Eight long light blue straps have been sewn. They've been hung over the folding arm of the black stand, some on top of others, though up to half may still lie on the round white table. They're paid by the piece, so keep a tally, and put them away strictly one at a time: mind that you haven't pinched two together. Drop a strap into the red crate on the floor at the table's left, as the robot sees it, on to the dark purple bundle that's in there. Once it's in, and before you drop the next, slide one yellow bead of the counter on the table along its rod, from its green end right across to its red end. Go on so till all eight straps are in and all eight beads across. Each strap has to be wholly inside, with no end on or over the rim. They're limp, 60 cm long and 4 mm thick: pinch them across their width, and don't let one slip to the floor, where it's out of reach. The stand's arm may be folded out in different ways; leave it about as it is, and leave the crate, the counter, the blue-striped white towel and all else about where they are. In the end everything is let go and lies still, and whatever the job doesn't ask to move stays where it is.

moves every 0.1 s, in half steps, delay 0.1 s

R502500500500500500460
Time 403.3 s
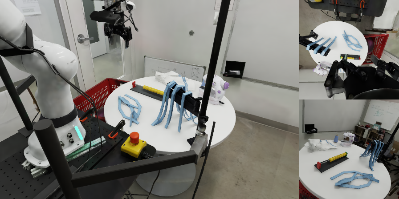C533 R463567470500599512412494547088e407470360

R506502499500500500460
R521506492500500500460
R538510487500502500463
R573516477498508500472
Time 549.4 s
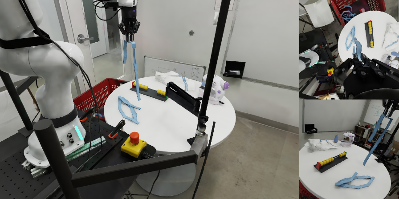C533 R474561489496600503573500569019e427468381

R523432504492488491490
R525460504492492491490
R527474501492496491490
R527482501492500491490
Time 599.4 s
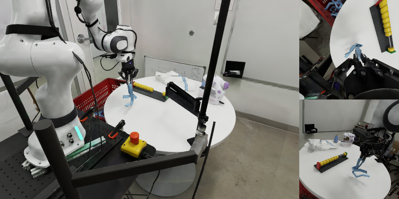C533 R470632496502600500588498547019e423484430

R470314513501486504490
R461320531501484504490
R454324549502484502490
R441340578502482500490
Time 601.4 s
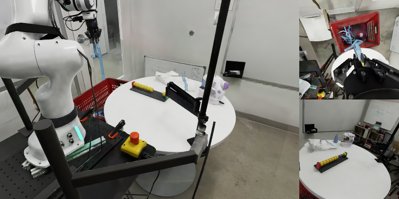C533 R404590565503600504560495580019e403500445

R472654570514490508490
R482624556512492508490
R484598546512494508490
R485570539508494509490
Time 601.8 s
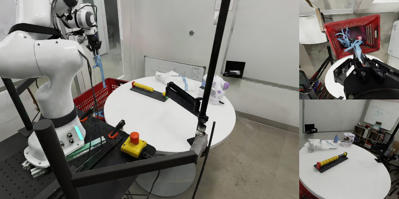C533 R401612572503600509557491581019e401511452

R484550533506494509490
R487532531506494509490
R489522528506494509490
R490518524504494509490
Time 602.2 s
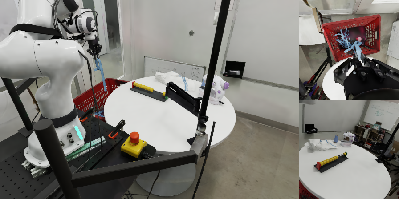C533 R400618574503599511557490581019e400515453

R490518522504494509490
R490518522504494509490
R493518519503496508490
R497514515
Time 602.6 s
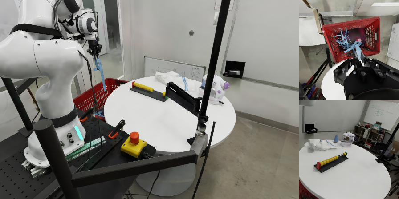C533 R399619575500599512556490582019e401516454

R497508509
R496502503
R496496499
R497496496
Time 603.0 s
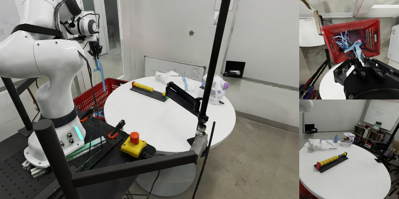C533 R399621577498599513556490583019e402519455

R499496496
R501498496
R501498496
R501498496
R501498496
R501498496
R501498496
R501498496
R501498496
R501498496
R501498496
R501498496
R501498496
R501498496
R501498494498500498537
R501498494498500498537
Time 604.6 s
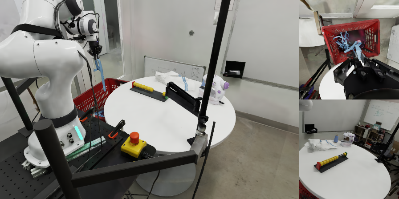C533 R399620578498599513555490583019e402519455

R501500494498500498536
R501500494498500498527
R501502494498500500518
R501502496498500500509
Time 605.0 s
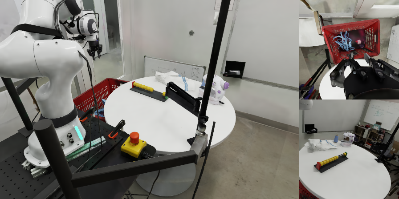C533 R399620577499599513555490583051e402518455

hold
hold
hold
hold
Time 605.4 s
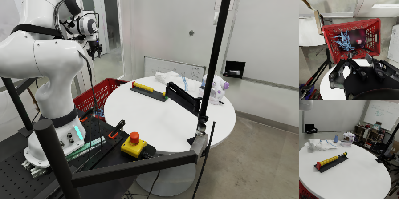C533 R399620577499599512555491583056e402518455

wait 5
R513502496
R527504491
R561510475498500498500
R589516464
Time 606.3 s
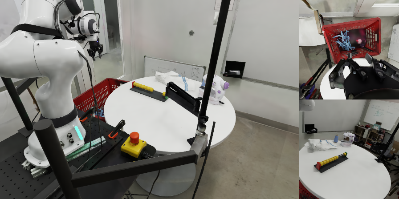C533 R400620576499599512556491583056e402518455

R625520447496498499500
R649524437
R662526431498498500500
R664526426
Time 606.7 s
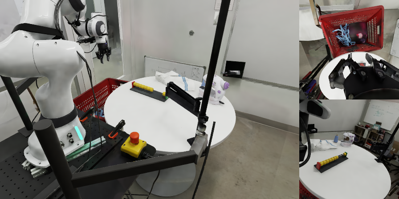C533 R420624569500600507557494582056e408514454

R659526425498498502500
R653526426
R652524430500496502500
R653524432500496502500
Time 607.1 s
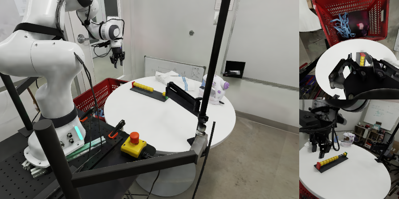C533 R447629557500600503557497582056e418509452

R653526434500498502500
R656526438500498500500
R658528439
R659528443502496500500
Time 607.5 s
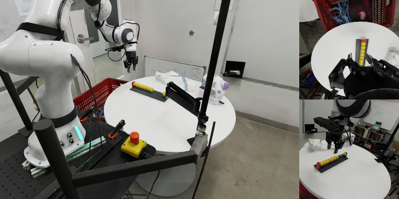C533 R472633544500600500557500582056e429508451

R661532445
R664536449504496499500
R664542451
R667546454
